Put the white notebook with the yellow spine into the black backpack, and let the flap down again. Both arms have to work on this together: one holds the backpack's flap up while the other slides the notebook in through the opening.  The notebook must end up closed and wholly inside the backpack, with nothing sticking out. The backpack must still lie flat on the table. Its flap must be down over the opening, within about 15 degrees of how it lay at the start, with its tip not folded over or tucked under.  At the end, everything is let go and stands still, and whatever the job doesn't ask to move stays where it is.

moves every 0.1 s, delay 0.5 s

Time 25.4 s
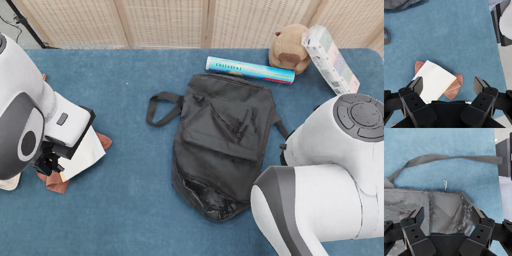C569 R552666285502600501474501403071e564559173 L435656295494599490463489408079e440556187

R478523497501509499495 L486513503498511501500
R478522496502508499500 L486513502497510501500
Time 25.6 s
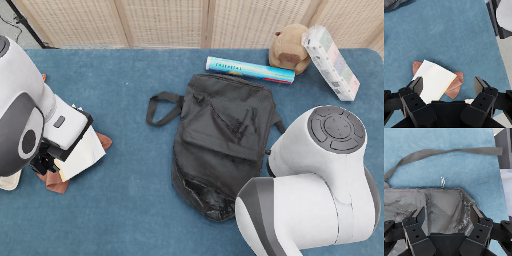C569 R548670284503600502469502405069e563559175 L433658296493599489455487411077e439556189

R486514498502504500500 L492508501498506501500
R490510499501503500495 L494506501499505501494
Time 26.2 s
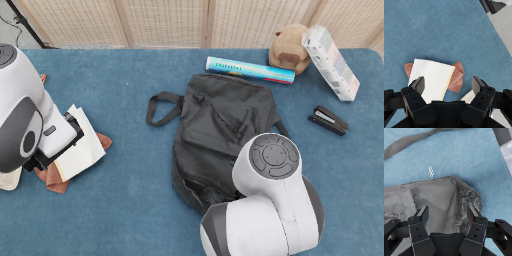C569 R535683281505600505454507411060e560555184 L425666296487598485437481425074e438554196

R494506500 L496503500499503501500
R494507499500502500500 L496504501499503501500
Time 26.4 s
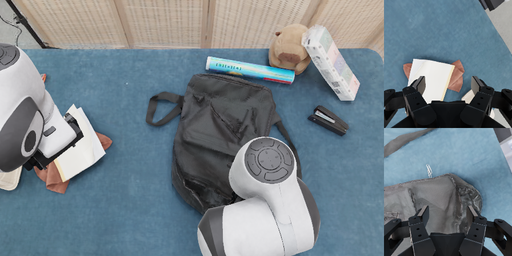C569 R534685280506600504452506413055e560555186 L424666296486598486434480428068e438553197

R494506500 L496504501499503500500
R495506500500502500500 L497504501499503500500
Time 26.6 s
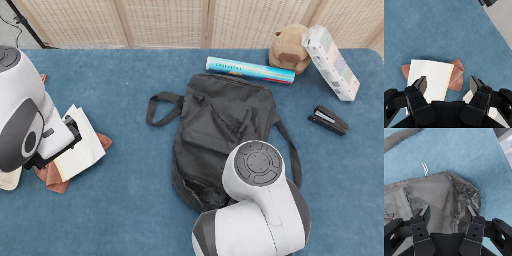C569 R531687280506600504449507414055e559554188 L423668297486598486432480430068e438553198

R496504500 L497503501
R498503500e494501501 L498501501
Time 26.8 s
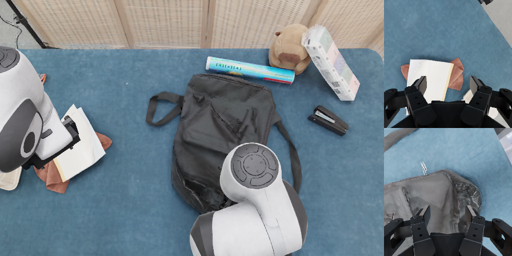C569 R530688280506600505449507415055e558554190 L422668296485598485430479431068e438553199

Re495501498
hold
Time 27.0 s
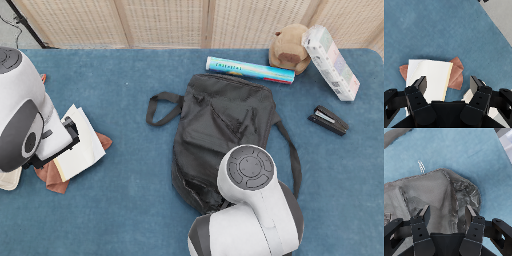C569 R529689280506600505447507415055e558554191 L421669297484598485429478433068e438553199

hold
hold
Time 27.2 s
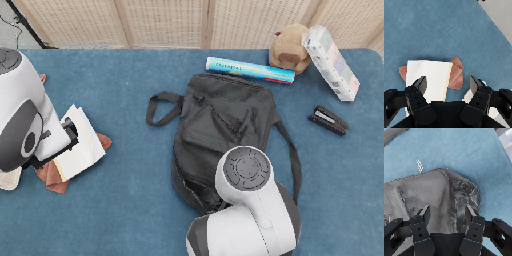C569 R529690279506600505446507416055e557554192 L421670297484598485428478434068e438553200

R499513501505500498500 L498505504498506503500
R498527501510500497500 L497509507496511507500
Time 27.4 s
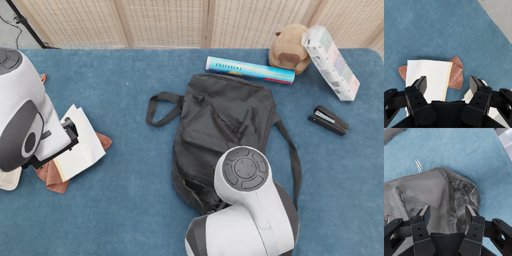C569 R528691279507600505446507416055e556554192 L421670297484598485428478434068e438553200

R499535500510500497500 L498512509495513509495
R500531501506500499500 L499511508496513508495
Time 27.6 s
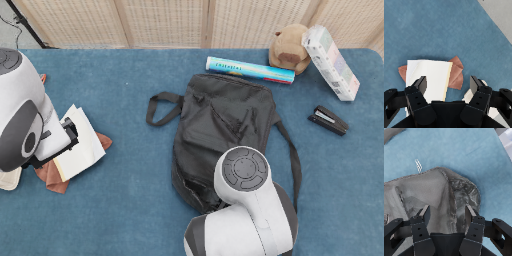C569 R528690279506600505446507416055e556554192 L421670297484597485428478434068e438553200

R500522506 L497510506496513508494
R498520504 L497511505497513508500
R498517502 L499512506497514508500
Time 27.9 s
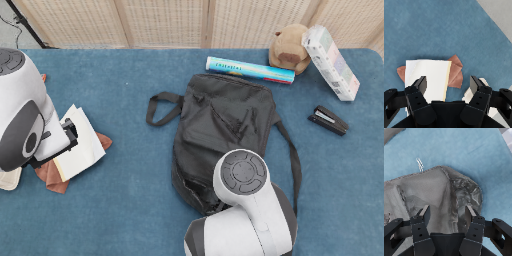C569 R528695280509599512447514417055e554554196 L419671298478596484424473441068e438552203

R499514503 L499512505497514508500
R499508502 L498511503497513508495
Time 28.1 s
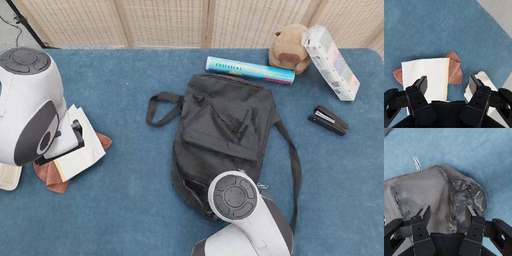C569 R528701280510598516447519417055e551554203 L419674299471594483420466450063e439552208

R498503501 L499512503498513507495
R497501500500500500479 L499512503499514507495
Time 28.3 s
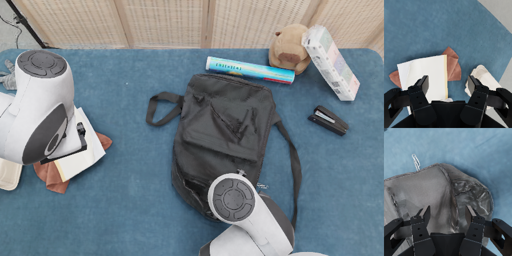C569 R528705280510598517447519417055e549554210 L418676300464592483418460459060e440552211

R498501500500500500479 L499512503499514507500
R500498501500500500467 L499512502499514507500
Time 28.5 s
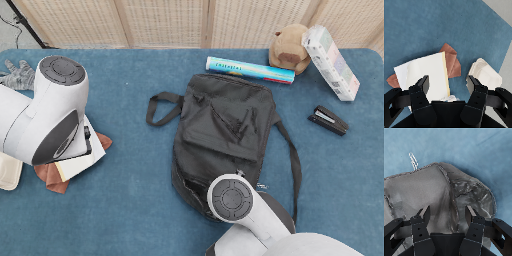C569 R529708281510598517447519418055e547554215 L418678301457589486416454469060e440552214

R500496502500500500476 L500513502499514507500
R499494501500500500472 L499513501500514506495
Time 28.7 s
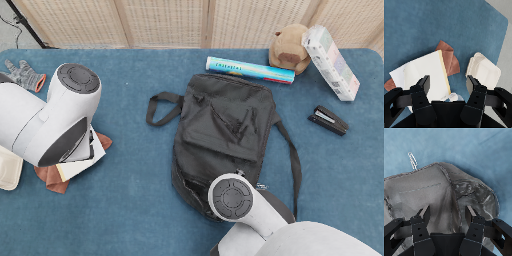C569 R529709281510598517447520418055e547555217 L418680302451586488416450479055e441552216

R500493501500500500481 L500513501501514506495
R500490500500500500485 L499512501501514505495
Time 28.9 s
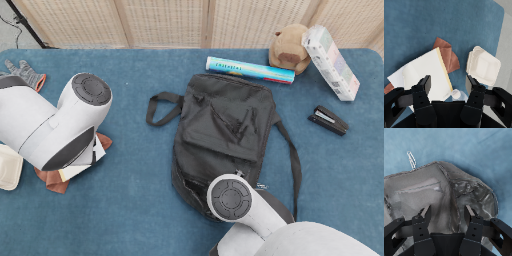C569 R528709281510598517447519418042e547555217 L417683303446584493417445488053e441552218

R500490498499500500493 L500513501501514505500
R501487499500500500493 L501513500501514505500
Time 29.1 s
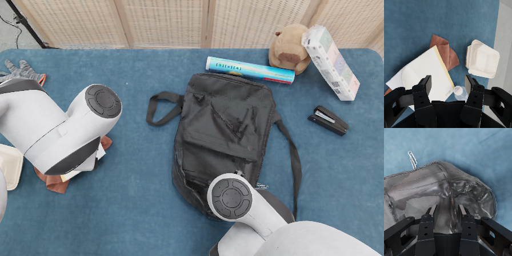C569 R528708281510598517447520418023e547555216 L417685303441581498419441498053e442552220

R501485501500500500493 L501513499501515505500
R502476504494500501493 L503513497502515505500
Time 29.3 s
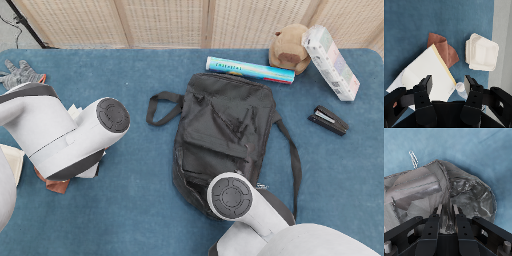C569 R528707282509598517447520418007e548554214 L417688303438578504422438506048e442552222

R503469508488501503493 L503513496503515504500
R503465512483501504493 L505514495503515504494
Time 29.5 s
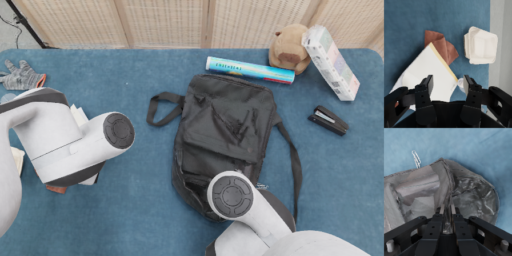C569 R528705282509598517447520418008e549554211 L417690303436576511425435514046e442552223

R503467514484500504493 L506514494502515504494
R503473513484500504493 L506513494503515504494
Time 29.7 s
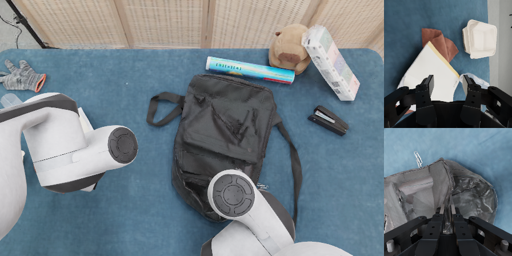C569 R528702282509598517447520417008e551553207 L418693303435573519430432523046e443552225

R502477512485500504493 L505511495503513503500
R501486509489500503493 L504508496503509501500
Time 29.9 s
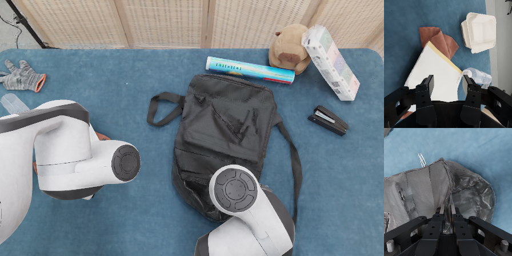C569 R529696283508599510446512416008e554553202 L418695303435571527435429529046e443553226

R501490508490500503493 L504507497502508501500
R501491507491500502493 L505507497502509502500
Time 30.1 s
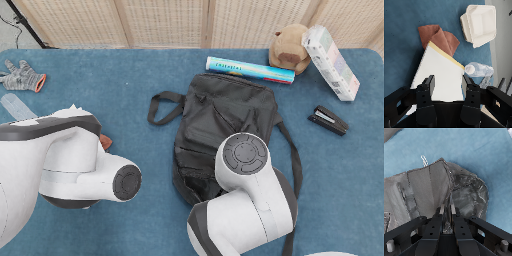C569 R530689286505600498446502416008e556553201 L419699301436569535441427535039e443553228

R502490508490500502493 L504508494502508502500
R502492508493500502493 L504505496502506501500
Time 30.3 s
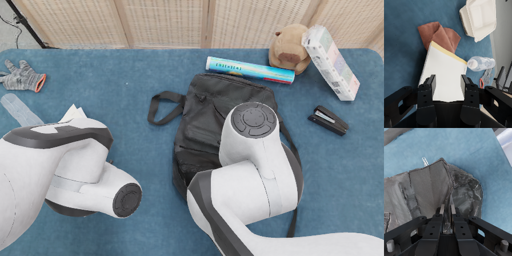C569 R530684289503599488446491416008e557552204 L421701300439567543447425540037e443553230

R501496506494500501493 L503504498502506500500
R501497505494500501493 L503504497502506501500
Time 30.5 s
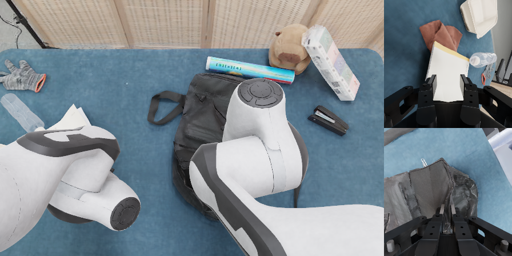C569 R530681290501598482446485417008e558552208 L421702300441566547449425542037e444553231

R501496506493500501493 L503506496502506501500
R502495507493500502493 L504506497502506501500
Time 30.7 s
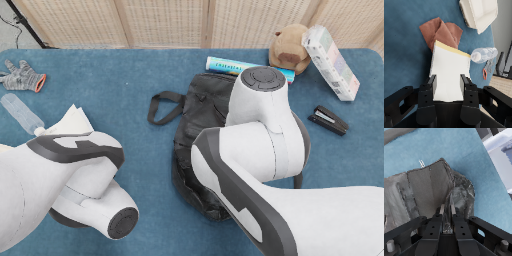C569 R531679292499597475447478418007e559552211 L422704298443564551453424544037e444554232

R502495506493499502493 L504505497502506500500
R501497504496499501493 L501503497502504500500
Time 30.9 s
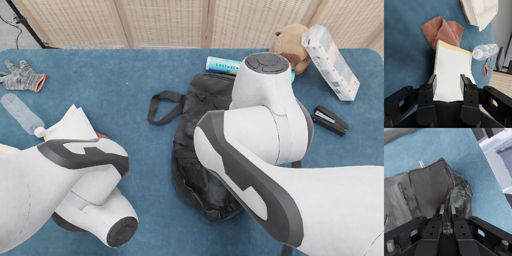C569 R531678293498596471447474419007e559552214 L423705298445564554455423546037e444554234

R501499502
hold
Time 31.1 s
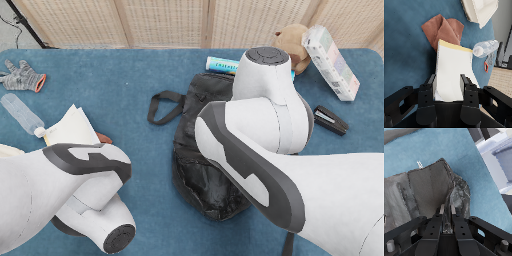C569 R531677294497594466447470421007e560553218 L423706297447563557458422547037e444554235

hold
hold
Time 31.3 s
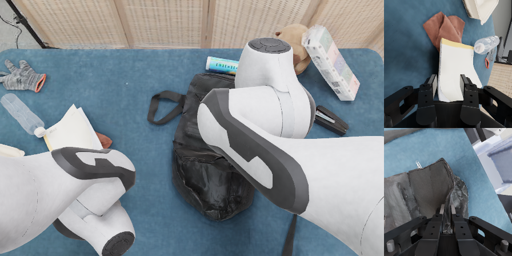C569 R531676295495592462448465422007e561553221 L424707296449562560460422548037e445555236

hold
hold
